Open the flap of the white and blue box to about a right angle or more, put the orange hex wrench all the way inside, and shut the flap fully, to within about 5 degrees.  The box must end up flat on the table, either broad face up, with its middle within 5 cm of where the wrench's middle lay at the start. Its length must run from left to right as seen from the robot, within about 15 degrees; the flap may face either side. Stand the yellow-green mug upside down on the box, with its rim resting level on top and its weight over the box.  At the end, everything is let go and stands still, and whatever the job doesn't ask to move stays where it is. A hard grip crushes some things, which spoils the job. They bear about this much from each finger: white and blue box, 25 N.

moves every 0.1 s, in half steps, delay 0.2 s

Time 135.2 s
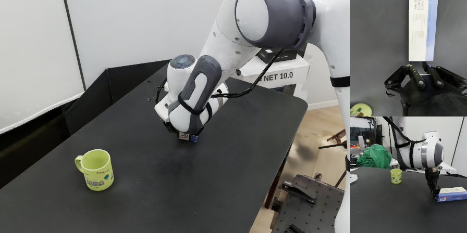C538 R504680450503598522598501482039e545536369

R536440559501500494500
R534474573
R523496555
R515506562497498496500
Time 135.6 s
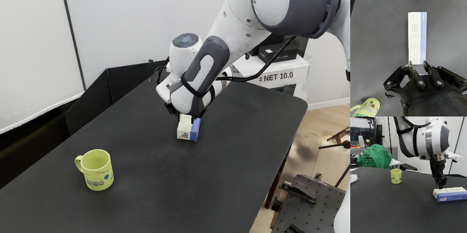C538 R506666457503596527598502480042e549530365

R510510569
R508510583497496496500
R503510563496496498500
R504510568
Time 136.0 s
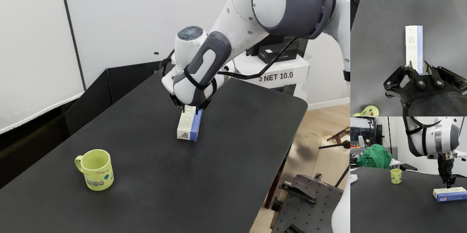C538 R510665467505596529598501480042e550532368

R504510572495496497500
R504508586
R500508566
R500512571496498500500
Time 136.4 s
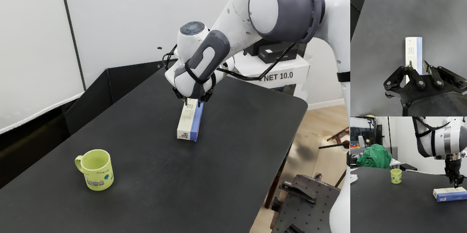C538 R513664480506595531598500480042e551538373

R501514573
R501516578496498500500
R497514563495498502500
R495518557495498502500
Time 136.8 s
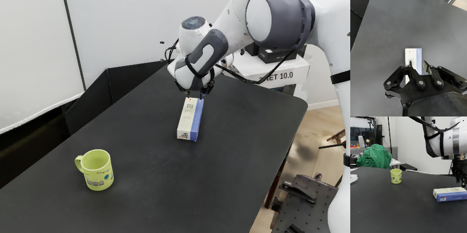C538 R515664490507594532598500480042e552543378

R492520549492496503500
R493520543492496503500
R491518538492496503500e497550525
R492516532492498503500
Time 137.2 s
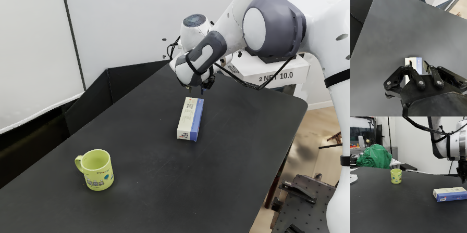C538 R517665500508594534598499480042e552550382

R489514524492498503500
R491514520492498503500
R494512517493498501500
R497512516493498501500
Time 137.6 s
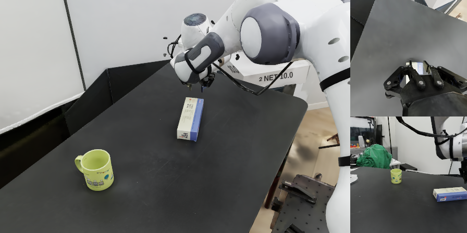C538 R517667504507594534598500480042e552554384

R497512516493498501500
R496512509492498503500
R494510504492498503500
R494510499490498502500
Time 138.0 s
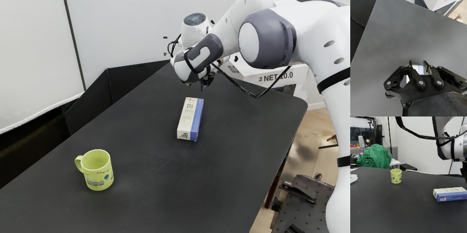C538 R518667507507593535598500480042e552557385

R493508497490498502500
R492508494490496502500
R492508494490496502500
R492508494492498503500
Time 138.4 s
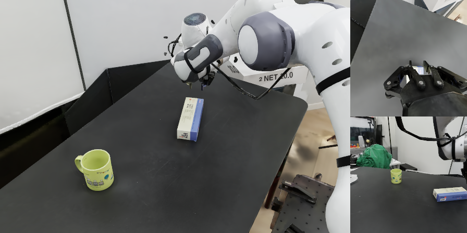C538 R518667508508593535598500480042e552558386

R491506496
R493504497
R496502498
hold
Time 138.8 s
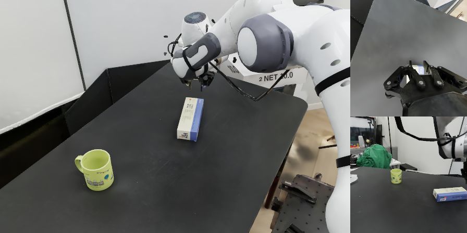C538 R517668507506595532598500481042e552559386

hold
hold
hold
hold
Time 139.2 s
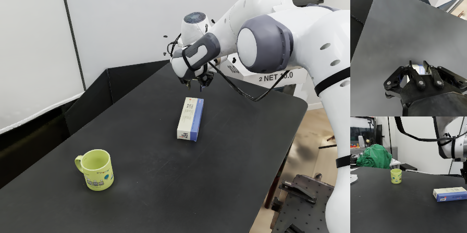C538 R517668507506595531598500481042e552560386

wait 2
R502520510
R507540523
R505556518
R502566510
R495552491
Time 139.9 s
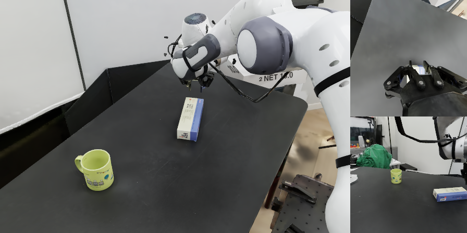C538 R518672508506595531598500481042e552562387

R489532477
R483510461
R482498445504502502500
R484494417
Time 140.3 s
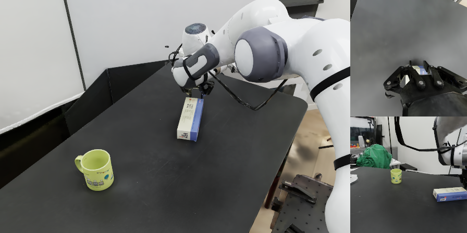C538 R517679506506595529598500481042e552565388

R487490397500504500500
R494486400
R500484392499506497500
R503482389499508497500
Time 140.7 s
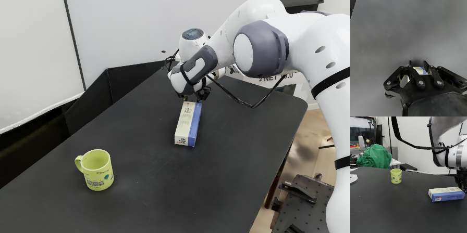C538 R513681499504596528598501482042e550561386

R506482392502508496500
R505482390502506496500
R505482385502506496500
R506482392501506498500
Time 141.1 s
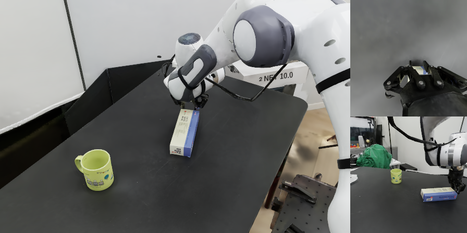C538 R510681486504597525598501480042e549553382

R507482391501508498500
R506482388503508499500
R506482397503508499500
R505482394503508499500
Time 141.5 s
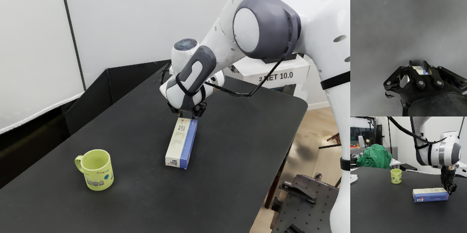C538 R508681473505597522598500478042e547546377

R504480392503508499500
R505480401503506499500
R502480397503508499500
R501480394504508502500
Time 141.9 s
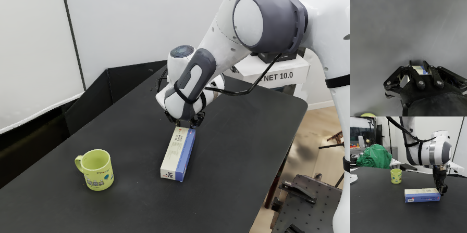C538 R505681459506598520597499476042e545540372

R504480402504508502500
R503480400504508502500
R502480397504508502500
R501482403504508502500
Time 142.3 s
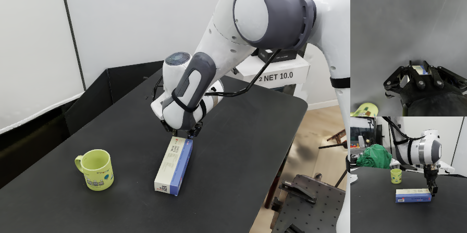C538 R503681446506598517596499473042e543535367

R498482400504510502500
R496482399504510502500
R498480406504510502500
R497480403503510504500e509458453
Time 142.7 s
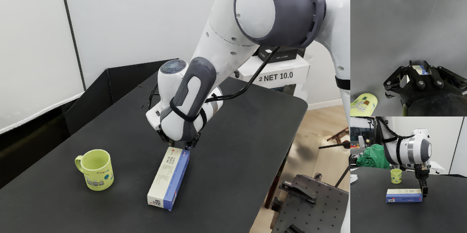C538 R500681433506599515596498471042e542532362

R495480403503510504500e511460452
R496482410502510505500
R492482404502510505500
R488482399502510505500
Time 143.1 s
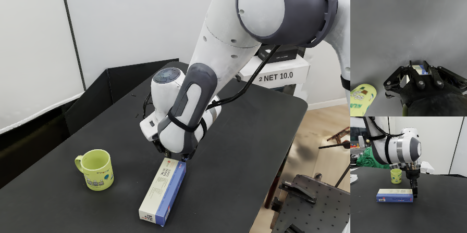C538 R497681420507599513594497467042e541528357

R487482406502510505500
R484482402502512505500
R482484401501512507500
R486484407501512507500
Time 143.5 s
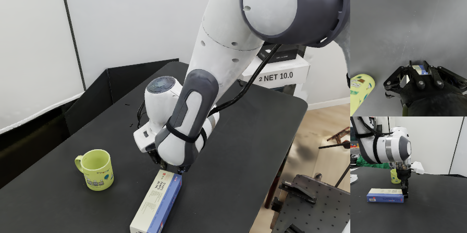C538 R494681406508599511593497463042e540525352

R486484412501512507500
R489484424501512507500
R491484434501512507500
R493484444503510508500
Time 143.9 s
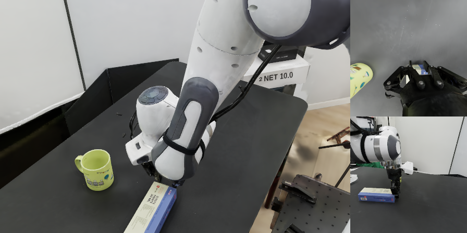C538 R490681395508599509592497461042e539524348

R496484452503510508500
R498486457503510508500
R500486462502510505500
R500486467502510505500
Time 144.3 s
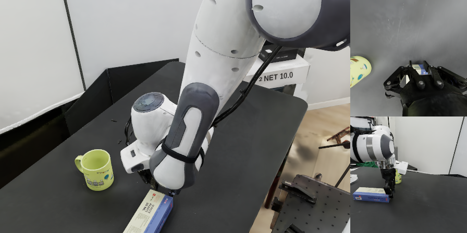C538 R488680388507599509591497459042e538523345

R499486469502508505500
R500486467502508505500
R499486469502508505500
R502486472502508505500
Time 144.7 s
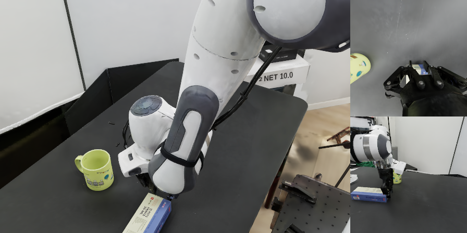C538 R487681385507599509590497457042e538523344

R506486478502508505500
R508486484502506505500
R507486486502506505500
R507486486502506505500
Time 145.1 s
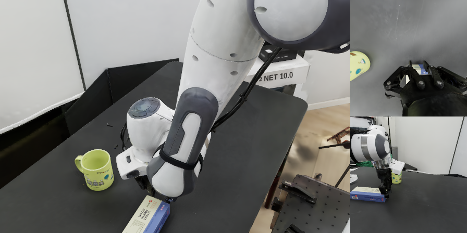C538 R486681384507599508590497457042e537522343

R507486486502506505500
R506486487502504505500
R504488491
R504492497
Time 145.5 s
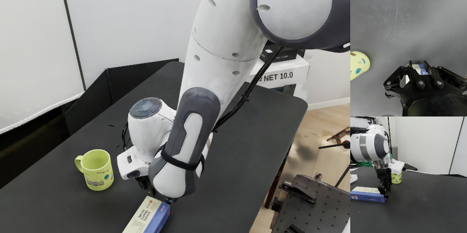C538 R487680383506599508589498455042e538522343

hold
R500502504
R499504506
R499504506
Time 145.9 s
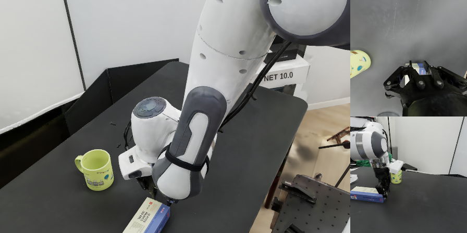C538 R487678381505600509589500454042e540520341

R498504504
R498504504
R496504503
R496504503
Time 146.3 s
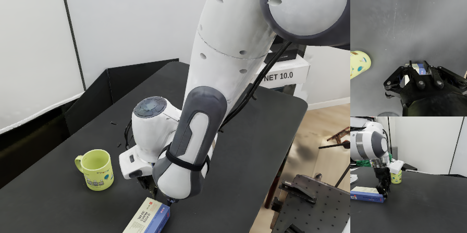C538 R488678381505599509589500454042e540520341

R496504503
R496504503
R503484512494506508540
R507462523488512516540
R508450530479516526540
R510438536477518531534
R505440537475518535526
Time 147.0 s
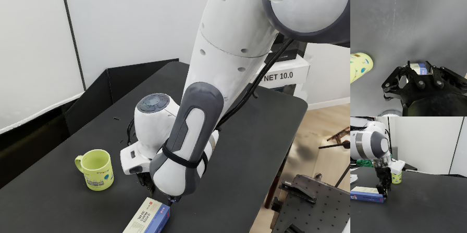C538 R487677383501600505586502450057e542520343

R495448533475518535517
R483460527473518534509
R468470525473518534500
R456478524470518537500
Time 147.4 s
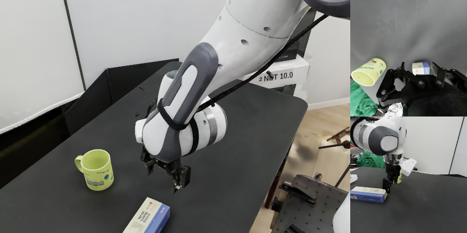C538 R486670390483598494578510438087e552518349

R444484525467518538500
R436490528466516539500
R433492530467518542500
R430492531466518544500
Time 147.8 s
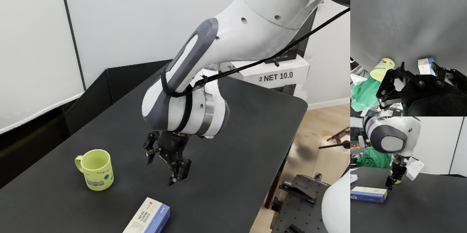C538 R483667394466593486567514427087e558519355

R427490532465518546500
R427486534467518546500
R425482538469520547500
R422478539468520549500
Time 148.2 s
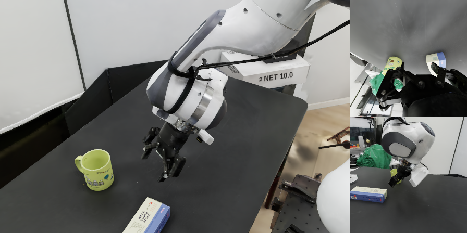C538 R477668398449583479555513418087e565525366

R422476539468520549500
R421476541470520550500
R423476541470522550500
R422480539472524551500
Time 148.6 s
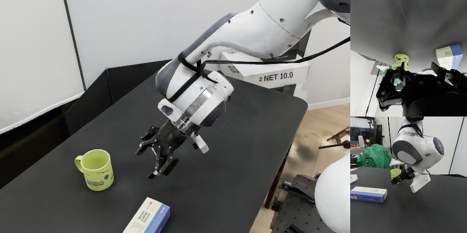C538 R469668403433570475542508410087e572535377

R424482535472524551500e577630571
R437480530481516542500e569610555
R444482525488512536500
R451484524494508528500
